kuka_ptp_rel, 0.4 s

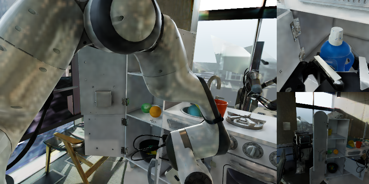R joints -39 31 4 -125 115 125 20, 603 -229 276, 89 30 -35, 32 -95 0, 69. Camera -79 -350 712, 86 46 -23, 48 -88 4

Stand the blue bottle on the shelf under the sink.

PTP_REL {A1 2.22, A2 3.28, A3 0.74, A4 4.48, A5 5.46, A6 3.19, A7 -1.15}
GRIP(29.4)
